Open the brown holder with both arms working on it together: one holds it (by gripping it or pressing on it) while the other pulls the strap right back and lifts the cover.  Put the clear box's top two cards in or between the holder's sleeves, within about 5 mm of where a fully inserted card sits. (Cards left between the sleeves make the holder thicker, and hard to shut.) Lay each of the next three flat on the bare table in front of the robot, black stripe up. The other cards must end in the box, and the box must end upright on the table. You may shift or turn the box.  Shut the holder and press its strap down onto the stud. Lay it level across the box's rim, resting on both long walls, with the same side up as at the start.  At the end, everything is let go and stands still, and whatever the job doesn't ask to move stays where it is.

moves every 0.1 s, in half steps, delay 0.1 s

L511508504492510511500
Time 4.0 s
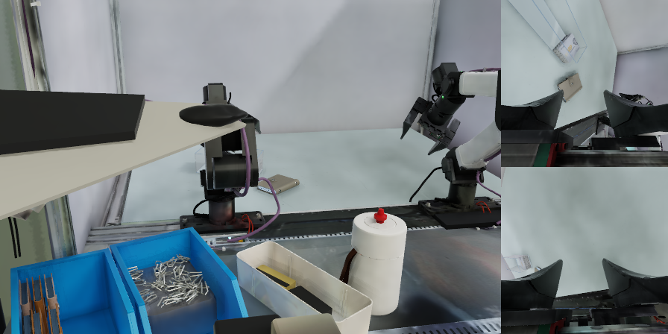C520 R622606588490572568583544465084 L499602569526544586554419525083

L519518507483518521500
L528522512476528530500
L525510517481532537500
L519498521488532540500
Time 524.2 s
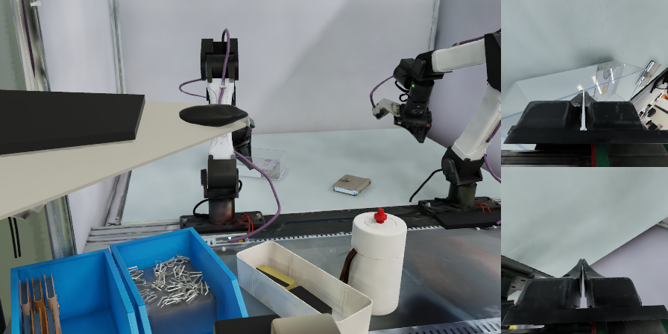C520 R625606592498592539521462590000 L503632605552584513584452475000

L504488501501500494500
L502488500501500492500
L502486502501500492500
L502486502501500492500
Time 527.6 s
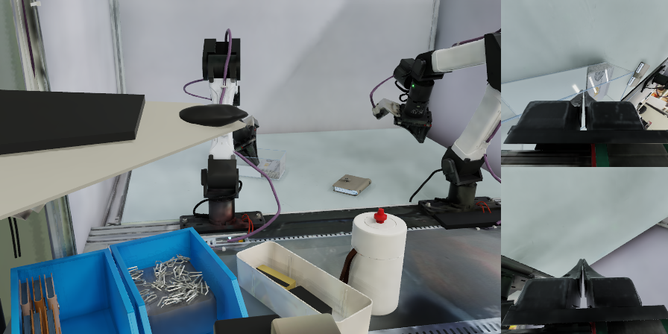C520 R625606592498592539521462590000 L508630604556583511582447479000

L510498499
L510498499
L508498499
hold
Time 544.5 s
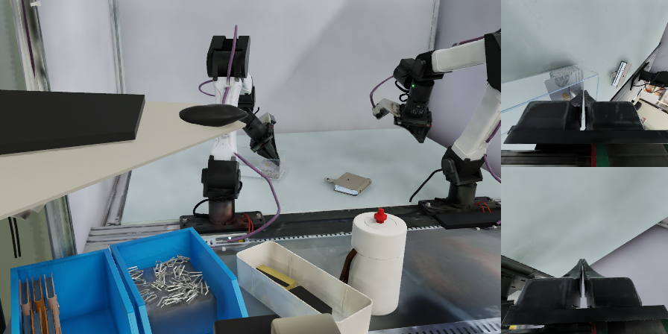C520 R625606592498592539521462590000 L524626599565575511575439476000

L500504498
L500504498
L500504498
hold
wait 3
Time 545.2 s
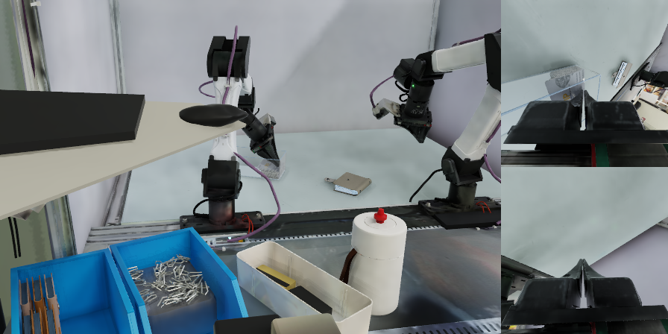C520 R625606592498592539521462590000 L524627599565576511575439476000

L496498501
L492498503500498500500
L488498504500496500500
L489498506
L485498506500494500500
L483498507500494498500
L483498507500494498500
L483498507
L485498506500494500500
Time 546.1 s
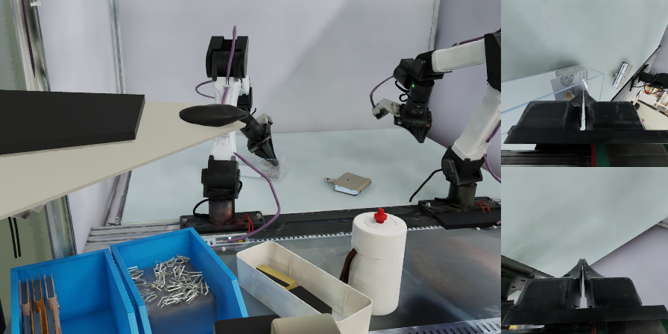C520 R625606592498592539521462590000 L522627600564576512576439478000

L485498506
L485498506500494500500
L483498507
L485498506
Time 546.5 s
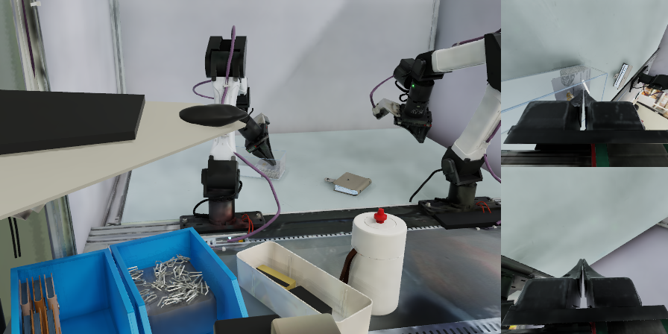C520 R625606592498592539521462590000 L520627601564576513576439480000

L490498503
L494498503
L496498501
L496498501
L496498501
L496498503
L496498501
hold
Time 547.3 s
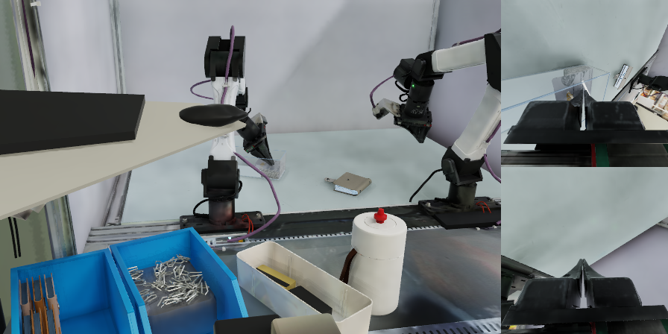C520 R625606592498592539521462590000 L519627601564576514577439481000

hold
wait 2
L503494495500508500500
L505488491500516500500
L505480491502516500514
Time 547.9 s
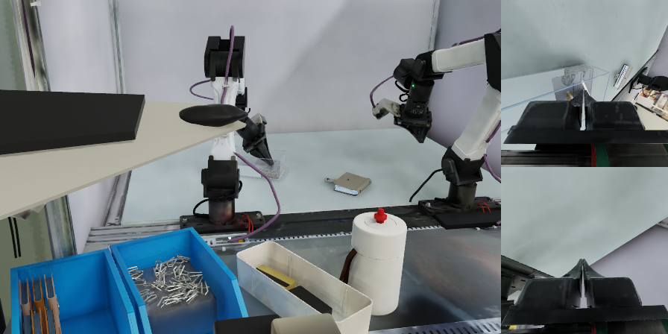C520 R625606592498592539521462590000 L519627601564576513577439481000

L506472499504512497507
L481474509504510497513
L456472519504508497500
L435480528504506497516
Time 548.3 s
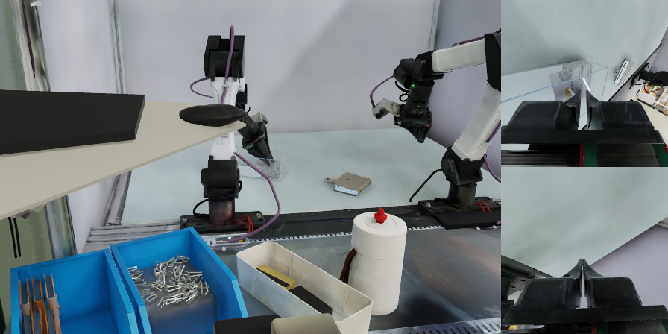C520 R625606592498592539521462590000 L517624600563577510577439479010

L433492524501506496511
L451502509499508494508
L480510501499510494506
L498514498501510494506
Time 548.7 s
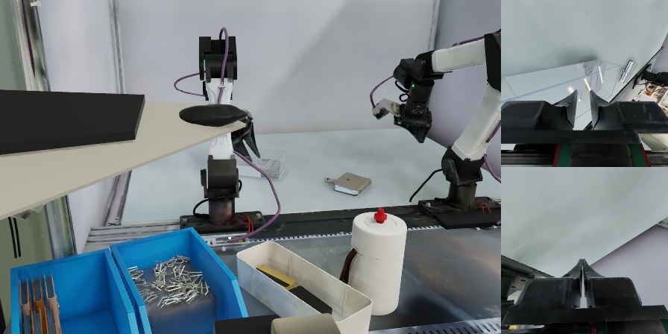C520 R625606592498592539521462590000 L505624605562577512578440480024

L510514501503508493500
L516514502505506493500
L522510501505506493500
L528508498505506493500
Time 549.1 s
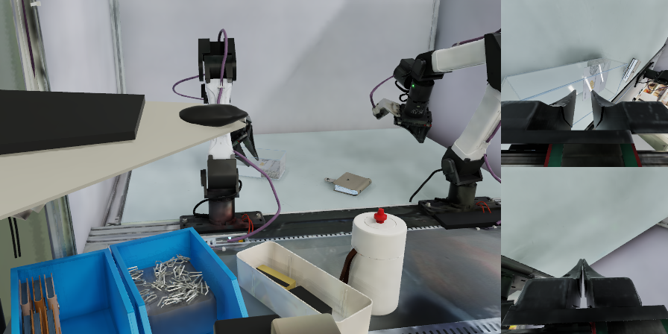C520 R625606592498592539521462590000 L505627604562578510578440479029

L530504496503504493500
L532502495503504493500
L534498495503504492500
L532494497505502493500
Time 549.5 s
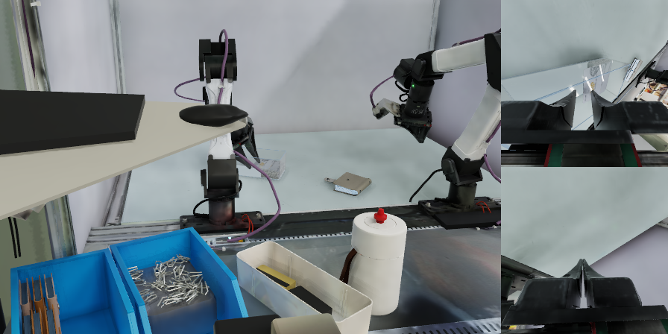C520 R625606592498592539521462590000 L506628603562578509577440478029

L528492500505502493500
L526490500505502493500
L521486505505502493500
L519486503505502493500
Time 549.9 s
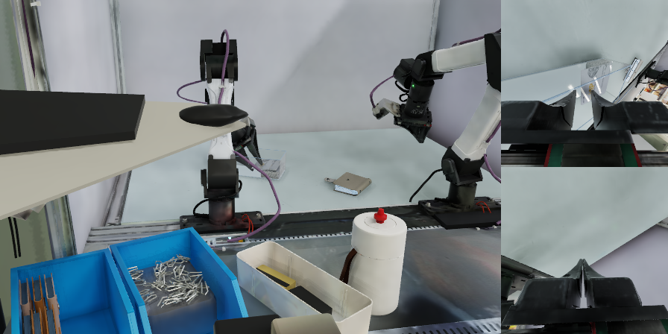C520 R625606592498592539521462590000 L508629603563577509577440479029

L519486503505502493500
L519484503507502493500
L517486504505502493500
L512488502505502495500
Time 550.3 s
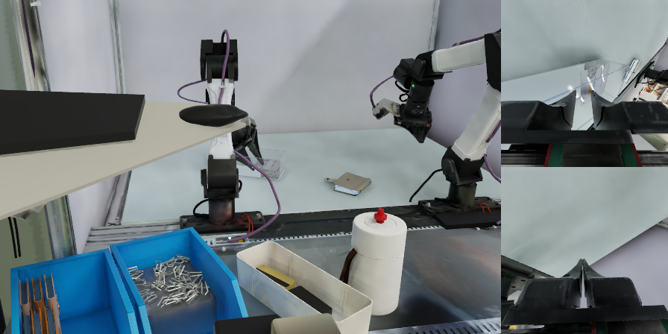C520 R625606592498592539521462590000 L509629603564577509576439478029

L507488503
L501490504
L498492502
hold
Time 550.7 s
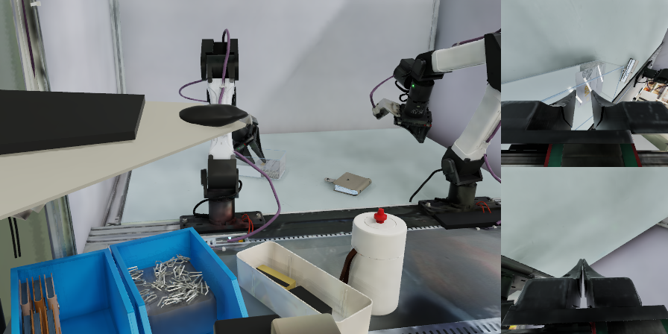C520 R625606592498592539521462590000 L510628603565575510575438476029

hold
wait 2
L494504499498500500494
L490506501498500500494
L488508502498500500490
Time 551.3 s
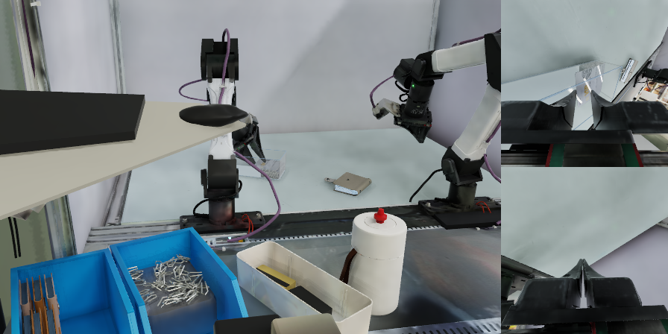C520 R625606592498592539521462590000 L510627603565575510575438476026

L490510501498500500494
L488510502498500500491
L488510502498500500495
L490510501
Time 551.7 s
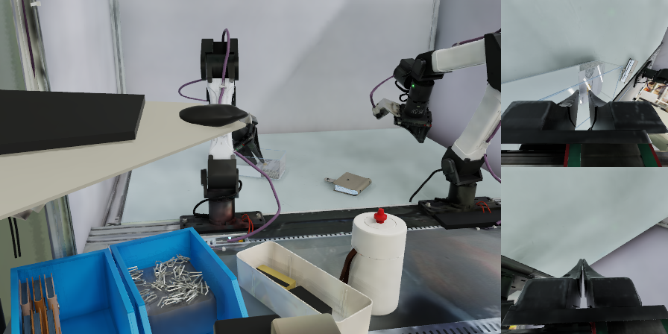C520 R625606592498592539521462590000 L510627603565575511575438476016

L492510501
L492510501
L494510501
L496510501
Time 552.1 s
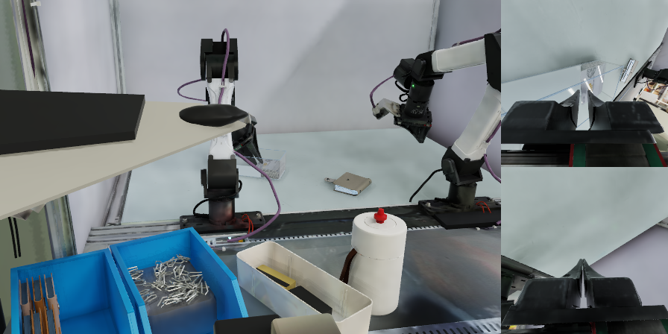C520 R625606592498592539521462590000 L509627604565575511575438476014

L498508500
L500506500
hold
hold
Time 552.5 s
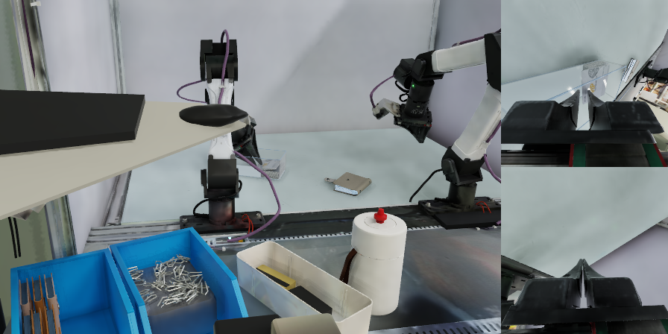C520 R625606592498592539521462590000 L509629603565575510575438476014

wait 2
L494500503
L488500504500496500500
L483498507500498502505
L481496509500500502505
L485486508502502502506
